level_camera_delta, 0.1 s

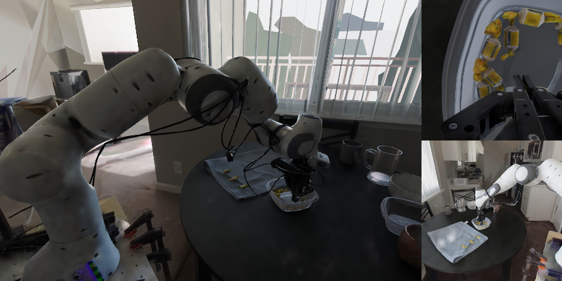R 329 585 727, -1 100 0, -47 0 88, 7. Camera 601, -1 41 91, 100 1 0

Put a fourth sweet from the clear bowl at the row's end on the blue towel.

R488455495501500501493
